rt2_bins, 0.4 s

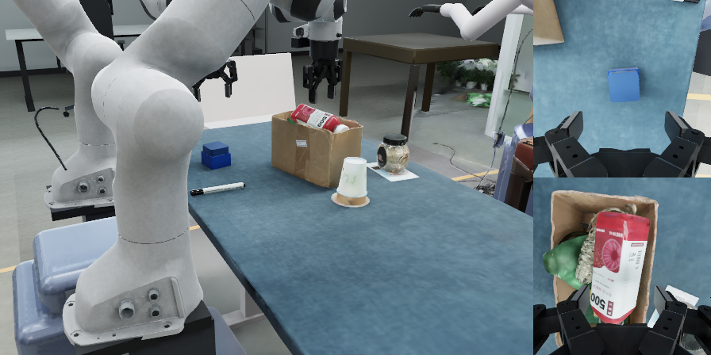R 582 178 214, 2 1 -100, 95 30 2, 68. L 322 340 205, 2 0 -100, -100 -7 -2, 85. Camera -143 -932 518, 41 83 -38, 90 -44 1

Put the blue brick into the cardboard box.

0 118 109 156 129 128 117 50 128 127 90 128 128 135 0
